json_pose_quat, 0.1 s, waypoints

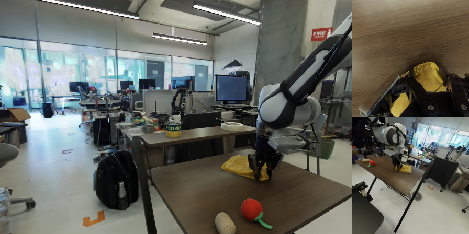R 684 -6 14, 0 0 -100, 16 99 1, 48. Camera 275 550 345, 90 -41 -17, -41 -91 2
{"arm": {"position": [0.684, -0.006, 0.014], "rotation": [0.002, 0.078, 0.997, 0.002], "gripper": 0.048}}

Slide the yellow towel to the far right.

{"arm": {"position": [0.675, -0.056, 0.020], "rotation": [-0.001, 0.061, 0.998, 0.001], "gripper": 0.007}}
